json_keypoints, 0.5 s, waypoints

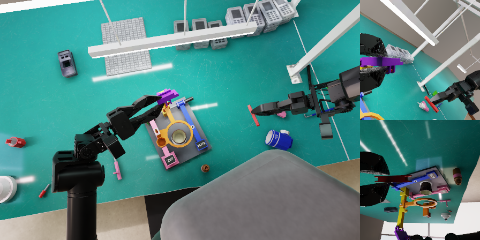R 336 -266 151, 13 84 -53, 9 52 85, 13. L 408 65 258, 40 -90 -17, -72 -19 -67, 16. Camera 168 51 861, 27 -6 -96, -21 -98 0
{"right": {"points": [320.5, -366.2, 214.3, 334.8, -274.2, 136.8, 337.6, -257.1, 164.5]}, "left": {"points": [359.8, 173.4, 278.7, 395.0, 62.0, 245.7, 420.8, 68.9, 269.9]}}

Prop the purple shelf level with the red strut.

{"right": {"points": [319.5, -365.7, 213.7, 334.2, -270.3, 141.7, 336.0, -259.9, 158.7]}, "left": {"points": [360.1, 173.2, 282.4, 400.4, 63.4, 253.6, 415.5, 67.5, 266.1]}}
